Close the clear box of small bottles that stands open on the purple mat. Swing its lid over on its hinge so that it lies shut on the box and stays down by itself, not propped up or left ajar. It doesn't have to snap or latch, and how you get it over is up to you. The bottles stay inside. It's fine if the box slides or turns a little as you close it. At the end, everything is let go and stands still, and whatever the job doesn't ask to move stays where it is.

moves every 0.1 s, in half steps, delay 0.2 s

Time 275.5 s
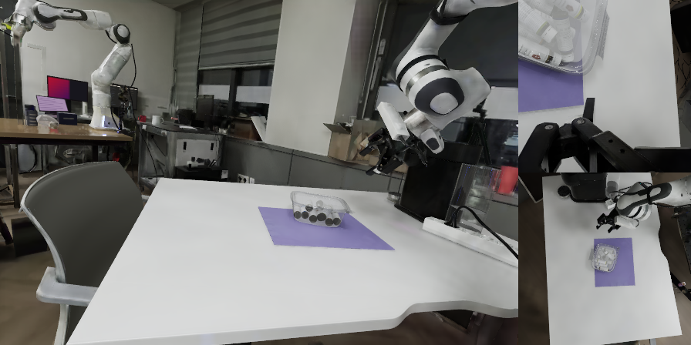C511 R586524452457574552494440580089e596406329

R498488482
R499490490
R498496496
hold
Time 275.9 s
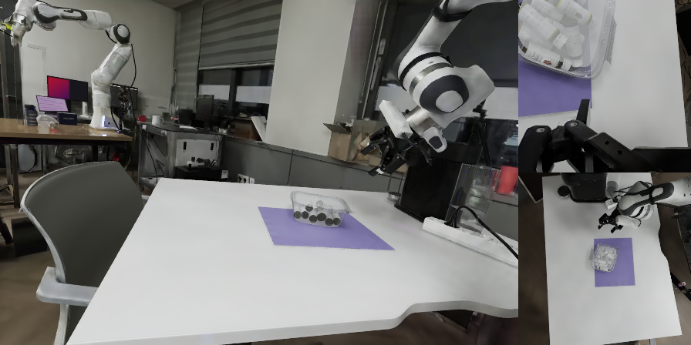C511 R586523449456574550495442581089e595405328

R498504504
R499506506
R501504506
R503504506
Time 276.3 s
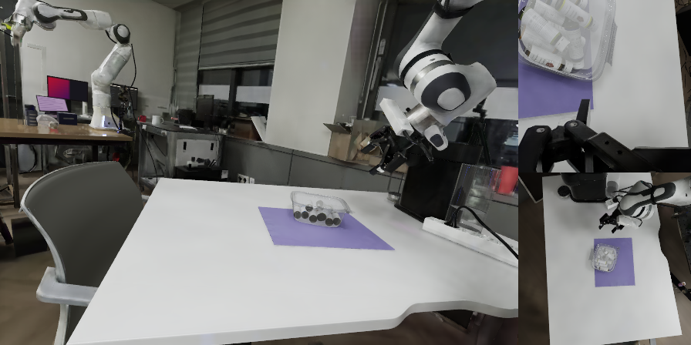C511 R585522448456575550495442582089e595404327

R503504506
R501504506
R501504506
R501504506
R501504506
R501504506
R501502506
R501502506
R501500506
R500500504
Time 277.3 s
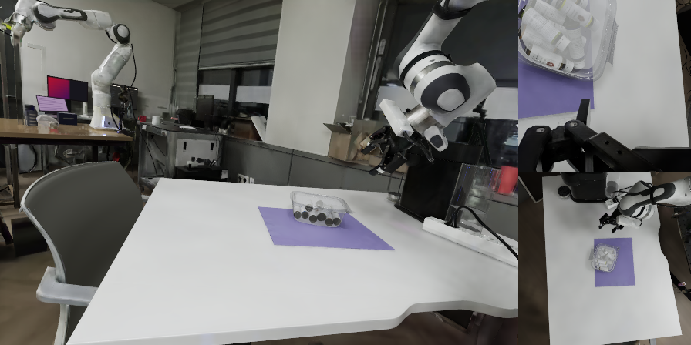C511 R585523448456575550495443582089e595404327

hold
hold
hold
hold
